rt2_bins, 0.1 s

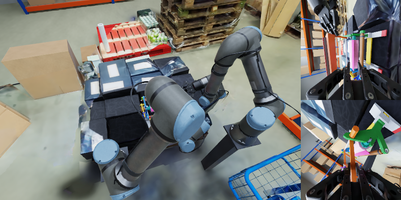R 394 -120 282, 1 90 -43, -81 -25 -53, 20. L 241 6 251, 89 -1 -46, -46 0 -89, 29. Camera -264 245 1146, 59 -12 -79, -22 -98 -1

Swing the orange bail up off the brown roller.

0 131 128 130 126 136 125 197 128 128 128 128 128 128 170
